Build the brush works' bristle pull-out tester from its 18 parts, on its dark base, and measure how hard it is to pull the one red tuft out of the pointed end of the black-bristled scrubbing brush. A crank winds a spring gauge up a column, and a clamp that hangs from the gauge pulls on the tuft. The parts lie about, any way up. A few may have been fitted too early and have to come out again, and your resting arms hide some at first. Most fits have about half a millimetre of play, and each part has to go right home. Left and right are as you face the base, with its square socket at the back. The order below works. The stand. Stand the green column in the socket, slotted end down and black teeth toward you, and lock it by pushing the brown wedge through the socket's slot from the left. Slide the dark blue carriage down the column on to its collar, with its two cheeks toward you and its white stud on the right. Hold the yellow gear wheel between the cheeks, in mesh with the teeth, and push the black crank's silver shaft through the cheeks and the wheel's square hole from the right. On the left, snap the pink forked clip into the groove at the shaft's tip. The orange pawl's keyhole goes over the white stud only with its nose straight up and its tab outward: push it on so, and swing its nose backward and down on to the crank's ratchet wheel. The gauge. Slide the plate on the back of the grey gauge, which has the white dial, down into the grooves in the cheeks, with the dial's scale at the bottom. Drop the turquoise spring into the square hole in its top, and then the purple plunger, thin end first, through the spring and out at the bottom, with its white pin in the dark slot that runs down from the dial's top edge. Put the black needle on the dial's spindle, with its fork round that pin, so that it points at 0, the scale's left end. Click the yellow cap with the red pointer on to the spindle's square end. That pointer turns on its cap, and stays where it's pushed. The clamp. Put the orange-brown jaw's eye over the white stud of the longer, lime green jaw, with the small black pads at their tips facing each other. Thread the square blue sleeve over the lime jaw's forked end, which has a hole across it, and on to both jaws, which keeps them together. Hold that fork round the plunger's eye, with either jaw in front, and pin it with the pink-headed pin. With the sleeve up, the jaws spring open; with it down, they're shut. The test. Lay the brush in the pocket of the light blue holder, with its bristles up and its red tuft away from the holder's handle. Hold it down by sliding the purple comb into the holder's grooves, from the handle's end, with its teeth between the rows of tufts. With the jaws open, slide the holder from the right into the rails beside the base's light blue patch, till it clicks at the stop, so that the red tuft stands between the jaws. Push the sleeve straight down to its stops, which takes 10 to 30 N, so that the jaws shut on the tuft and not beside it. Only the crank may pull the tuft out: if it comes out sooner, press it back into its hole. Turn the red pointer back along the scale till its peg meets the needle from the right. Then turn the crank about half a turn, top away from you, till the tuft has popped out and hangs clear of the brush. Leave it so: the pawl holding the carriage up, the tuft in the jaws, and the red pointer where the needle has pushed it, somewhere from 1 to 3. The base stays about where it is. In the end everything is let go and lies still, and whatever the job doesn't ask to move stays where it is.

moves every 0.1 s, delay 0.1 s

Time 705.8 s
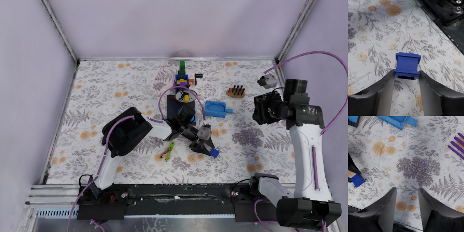C559 R576680364475573563593500537033 L543726346585526454452502412035

L498505499
L498504499
L498503499
hold
hold
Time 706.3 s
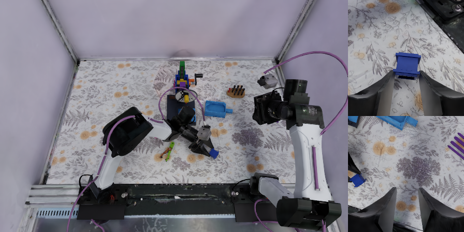C559 R576680364475573563593500537033 L542727345585526454452500412035

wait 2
L497493497500497501490
L493487493500494502490
L482472507500486505490
L477451527502479505490
L472436543504475504490
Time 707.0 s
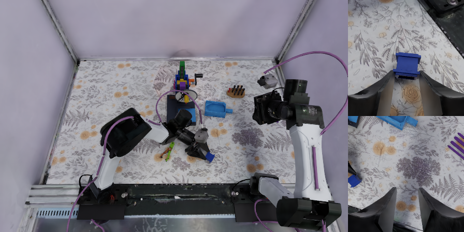C559 R576680364475573563593500537033 L538728343585529457456495410035

L464439553503472505490
L458458548500473509490
L458475537496476511490
L460482529495479512490
L459482525495480511490
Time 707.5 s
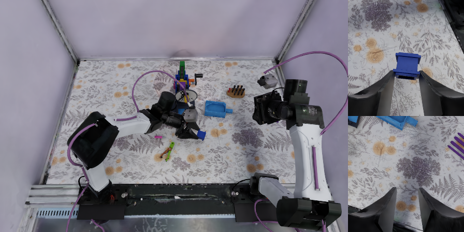C559 R576680364475573563593500537033 L526708359593533483482499402035

L457478525497479510490
L457474525498479508490
L456473523499479508490
L454475521498479508490
L454477520497479508490
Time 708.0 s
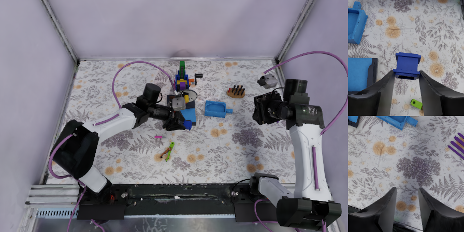C559 R576680364475573563593500537033 L511701367591540501503495400035

L453477518497479508490
L452476516498479508490
L454474514498480508490
L453473512499479507490
L451473510499479507490
